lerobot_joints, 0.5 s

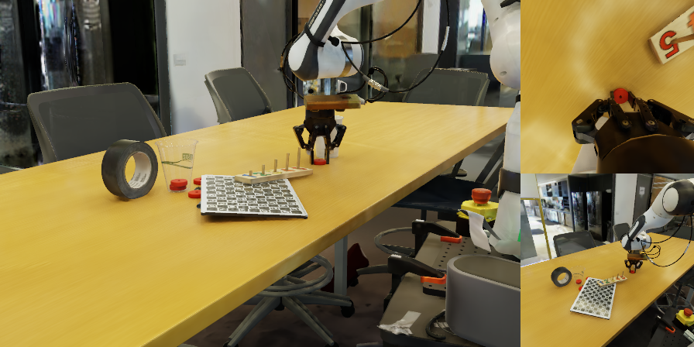R joints -19 29 -13 -113 9 143 17, 527 -325 12, 0 -1 -100, 82 57 0, 37. Camera -34 1153 349, 43 -87 -23, -90 -44 -2
{"j1.pos": -19.0, "j2.pos": 28.8, "j3.pos": -13.1, "j4.pos": -112.9, "j5.pos": 9.2, "j6.pos": 142.6, "j7.pos": 17.4, "grip.pos": 41}

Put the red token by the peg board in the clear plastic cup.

{"j1.pos": -18.1, "j2.pos": 23.2, "j3.pos": -14.1, "j4.pos": -112.6, "j5.pos": 7.0, "j6.pos": 136.8, "j7.pos": 18.8, "grip.pos": 0}
